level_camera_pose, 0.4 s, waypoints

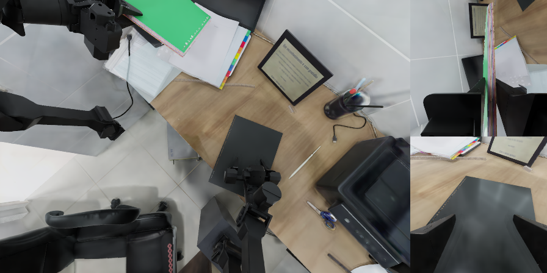R 165 712 48, 6 54 84, 100 0 -8, 86. L -146 342 331, 66 60 44, -50 80 -34, 7. Camera 762, 0 98 20, 100 0 0
R541678262506554584600500492086 L463586333566560544450580466007

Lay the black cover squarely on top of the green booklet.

R541680262506555583600501492086 L463585333566560544454580461000
